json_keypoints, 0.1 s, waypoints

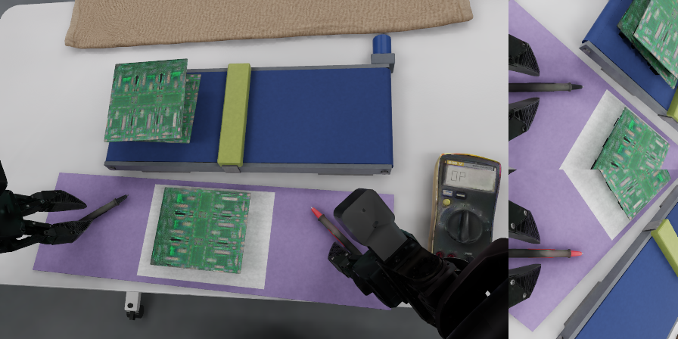R 311 -209 31, 41 40 -82, 70 -71 1, 28. L 340 235 28, 31 -48 -82, -84 -54 0, 29. Camera 156 -200 752, 34 18 -92, 7 -98 -17
{"right": {"points": [262.1, -256.6, 129.9, 294.8, -192.0, 31.3, 328.2, -225.8, 31.7]}, "left": {"points": [303.3, 292.1, 126.7, 319.6, 221.3, 28.1, 360.9, 248.0, 28.0]}}

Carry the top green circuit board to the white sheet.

{"right": {"points": [267.5, -252.1, 122.8, 301.5, -188.3, 24.7, 331.5, -218.7, 24.6]}, "left": {"points": [306.6, 285.4, 120.0, 325.2, 215.6, 21.7, 361.6, 239.0, 21.5]}}
